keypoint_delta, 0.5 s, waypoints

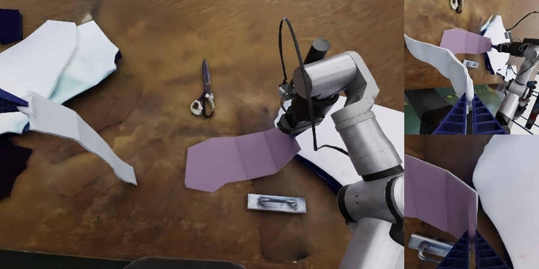R 277 689 304, 3 100 2, 94 -4 33, 9. L -287 336 201, 65 73 23, 69 -69 24, 9. Camera 840, 0 91 41, 100 0 0

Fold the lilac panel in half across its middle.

R423432488518500501501499494 L500500500494507498506494502
